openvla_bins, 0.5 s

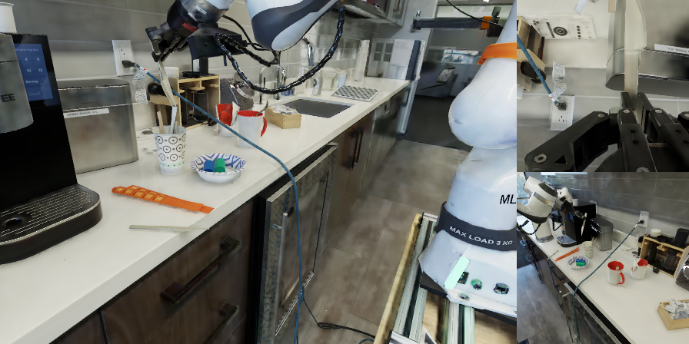R -225 -268 692, -65 30 70, -61 34 -72, 10. Camera 336, 5 -92 -40

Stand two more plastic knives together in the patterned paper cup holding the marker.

126 132 151 140 125 151 0
